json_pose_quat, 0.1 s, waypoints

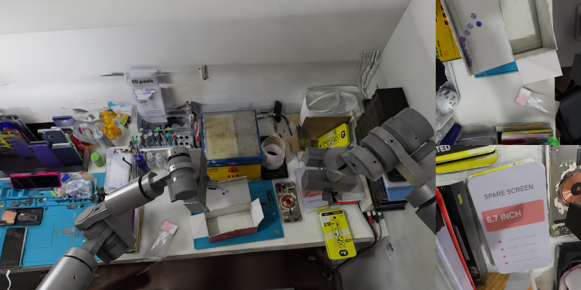R 471 -318 96, 1 1 -100, 11 99 1, 96. L 441 86 255, -1 -18 -98, -100 8 -1, 96. Camera 44 51 1379, 45 -1 -89, -7 -100 -2
{"right": {"position": [0.471, -0.318, 0.096], "rotation": [0.005, 0.055, 0.998, 0.003], "gripper": 0.096}, "left": {"position": [0.441, 0.086, 0.255], "rotation": [0.065, 0.673, -0.734, 0.064], "gripper": 0.096}}

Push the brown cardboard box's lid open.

{"right": {"position": [0.487, -0.328, 0.123], "rotation": [0.006, 0.193, 0.981, -0.003]}, "left": {"position": [0.442, 0.086, 0.255], "rotation": [0.065, 0.674, -0.733, 0.063]}}
